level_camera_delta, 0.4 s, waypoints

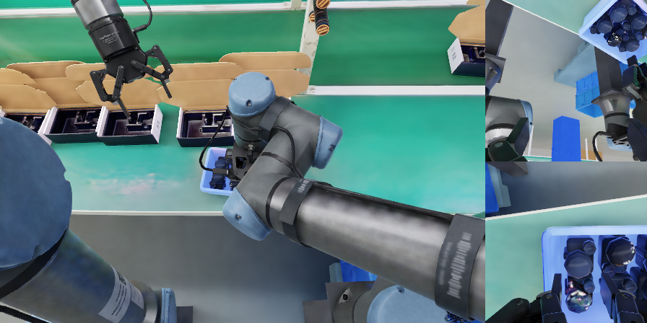R -4 662 304, 1 100 0, -99 1 14, 38. L -218 465 367, 34 71 -62, 88 0 48, 88. Camera 772, -5 89 45, 100 6 0

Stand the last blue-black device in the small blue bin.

R499446500500500500538 L500500500500500500500
